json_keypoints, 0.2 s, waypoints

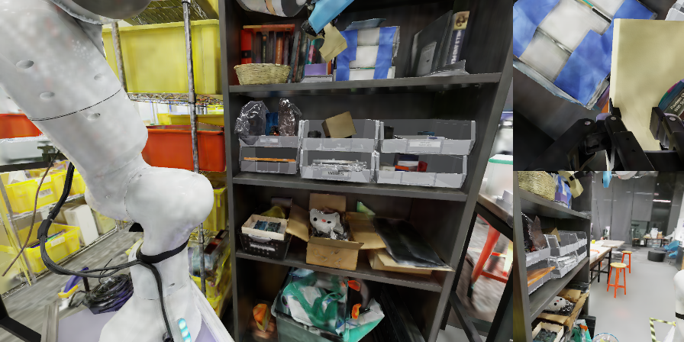R 603 5 923, 91 26 -34, -42 69 -59, 30. Camera -95 -414 672, 64 71 -28, 74 -67 -1
{"arm": {"points": [494.8, -26.4, 962.9, 613.9, -12.5, 937.4, 593.1, 21.8, 907.8]}}

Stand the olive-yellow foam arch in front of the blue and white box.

{"arm": {"points": [516.6, -73.0, 924.0, 632.4, -37.2, 917.5, 620.5, -22.0, 887.7]}}
